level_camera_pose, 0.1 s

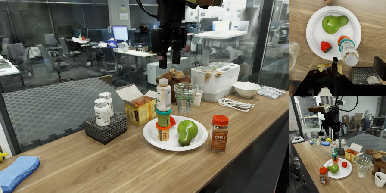R 66 116 530, -1 100 0, -64 0 -77, 60. Camera 376, -1 37 93, 100 4 0
R517529382499600500436500423060

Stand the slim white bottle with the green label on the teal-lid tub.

R523528376500600500435500424060
